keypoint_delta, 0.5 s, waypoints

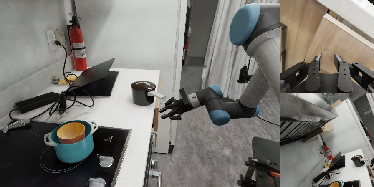R 125 521 798, -85 51 11, -15 -44 89, 28. Camera 614, 0 45 89, 100 0 0

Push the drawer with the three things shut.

R469502508500500489495494495
